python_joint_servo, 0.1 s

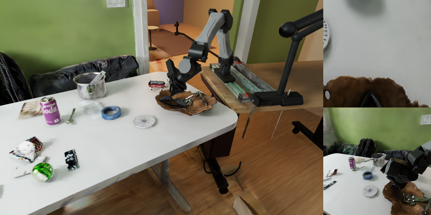R joints 46 124 89 -32 42 25, 383 256 90, 68 -25 -69, 5 -92 39, 20. Camera 566 1168 566, -12 -85 -52, -99 14 0
arm.servo_j([0.805, 2.168, 1.556, -0.557, 0.729, 0.442])
arm.gripper.move(0.020)

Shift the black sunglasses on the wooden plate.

arm.servo_j([0.784, 2.185, 1.497, -0.463, 0.745, 0.398])
arm.gripper.move(0.021)
